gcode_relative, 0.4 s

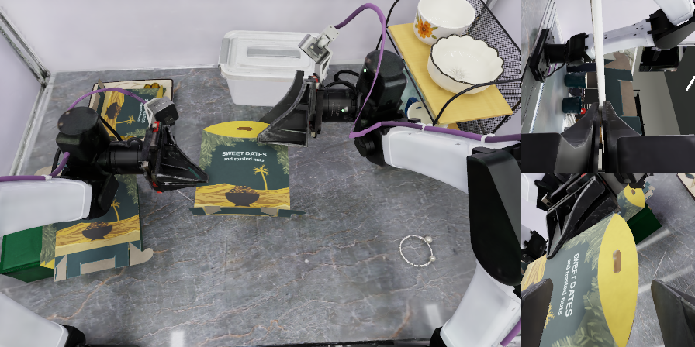R 362 -12 224, 0 100 1, 80 1 -61, 84. L 273 92 209, 1 -100 -1, 1 -1 100, 2. Camera -2 -8 707, 49 1 -87, 0 -100 -1

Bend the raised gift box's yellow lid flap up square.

T1 G91 G1 X-16.4 Y-2.2 Z1.4 A0.1 B-6.7 C-0.4 S84.5
T2 G91 G1 X0.0 Y0.0 Z0.0 A0.0 B0.0 C0.0 S0.0
